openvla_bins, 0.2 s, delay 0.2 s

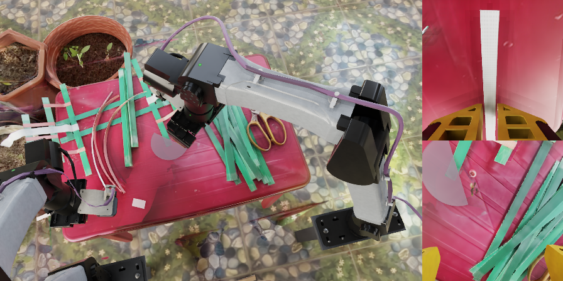R -34 -42 683, -9 24 97, 60 -76 24, 81. L -306 168 718, 1 41 91, 5 91 -41, 7. Camera 743, 0 -36 -93

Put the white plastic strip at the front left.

110 136 139 124 128 119 219 128 125 121 127 128 128 54
